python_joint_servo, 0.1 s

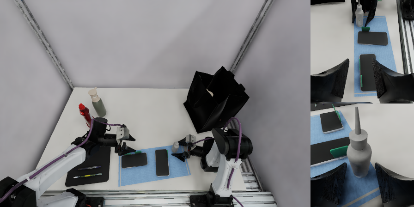R joints -2 119 16 82 -75 -20, 265 -154 23, 28 95 -10, 96 -28 -1, 64. L joints -22 75 40 -5 56 34, 239 67 150, 9 -93 -34, -100 -9 1, 49. Camera -49 -19 842, 62 -3 -79, -2 -100 2
right.servo_j([-0.035, 2.081, 0.273, 1.431, -1.301, -0.351])
right.gripper.move(0.064)
left.servo_j([-0.393, 1.305, 0.704, -0.089, 0.975, 0.588])
left.gripper.move(0.049)

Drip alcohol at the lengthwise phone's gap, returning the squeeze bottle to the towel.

right.servo_j([-0.035, 2.081, 0.274, 1.431, -1.301, -0.349])
right.gripper.move(0.060)
left.gripper.move(0.050)
